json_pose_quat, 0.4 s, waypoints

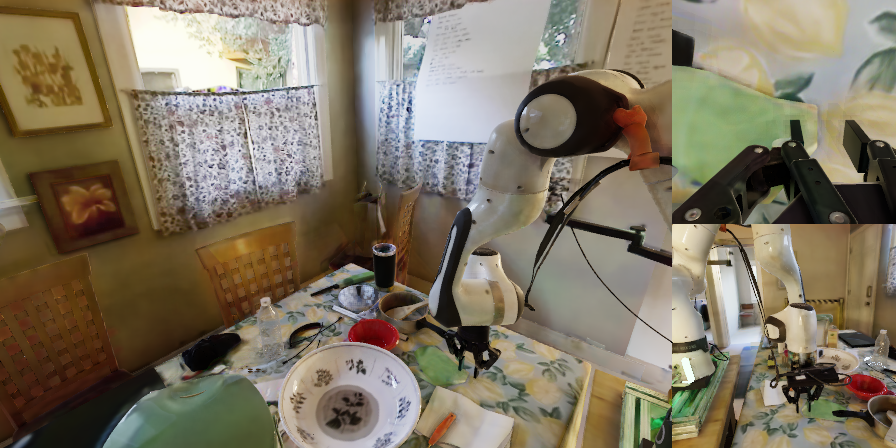R 380 -161 29, 0 0 -100, -100 2 0, 36. Camera 173 555 721, 62 -69 -36, -76 -65 -6
{"arm": {"position": [0.380, -0.161, 0.029], "rotation": [0.000, -0.699, 0.715, 0.001], "gripper": 0.036}}

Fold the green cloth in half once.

{"arm": {"position": [0.383, -0.164, 0.009], "rotation": [0.001, -0.705, 0.709, -0.003], "gripper": 0.037}}
